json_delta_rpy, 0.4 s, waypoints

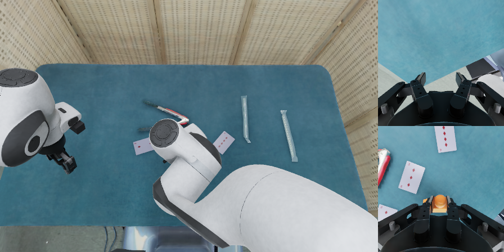R 421 8 86, 4 -16 -99, -72 -68 8, 25. L 363 382 209, -29 17 -94, -51 -86 0, 65. Camera 248 2 856, 37 1 -93, 6 -100 2

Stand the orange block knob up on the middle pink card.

{"right": {"position": {"x": 43.3, "y": 9.8, "z": 11.3}, "rotation": {"roll": -13.8, "pitch": -15.4, "yaw": -3.0}, "grip": 0.00}, "left": {"position": {"x": -0.2, "y": 0.0, "z": 0.0}, "rotation": {"roll": 0.1, "pitch": 0.0, "yaw": 0.0}}}
